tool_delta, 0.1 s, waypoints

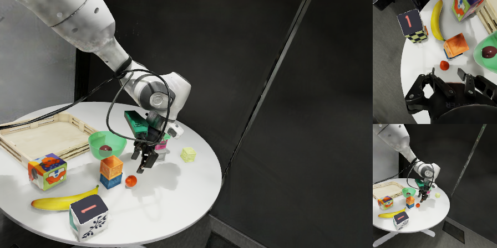R -49 461 568, -22 97 -13, -47 1 88, 73. Camera 569, 12 41 90, 96 -28 0

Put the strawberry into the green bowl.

R493505508497501503499
